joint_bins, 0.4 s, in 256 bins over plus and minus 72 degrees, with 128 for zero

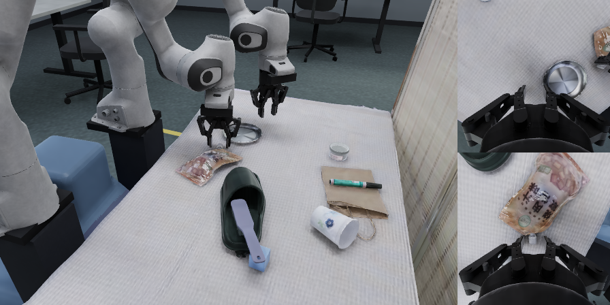R joints 38 29 13 -125 -14 152 93, 344 184 29, 0 -1 -100, -97 -23 1, 45. L joints 5 13 8 -143 -5 155 20, 459 363 74, 0 -1 -100, -74 -68 1, 40. Camera 657 -711 607, -25 80 -55, 95 31 1

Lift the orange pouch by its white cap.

128 128 128 128 128 128 128 134 128 128 128 128 128 128 128 119
